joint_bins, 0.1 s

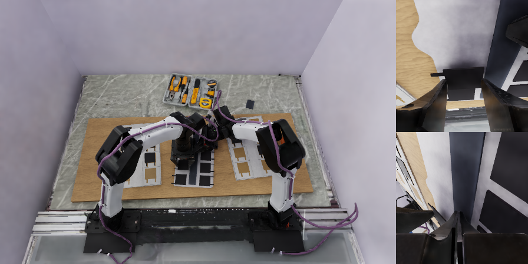R joints 28 114 63 -10 -40 41, 292 -7 32, 3 74 -67, -2 -67 -74, 0. L joints -45 114 83 -60 1 -41, 225 46 42, -1 -1 -100, -6 -100 1, 44. Camera -164 10 964, 50 -2 -86, -1 -100 2

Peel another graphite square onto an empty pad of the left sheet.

128 128 128 128 128 128 0 129 127 127 126 128 126 95
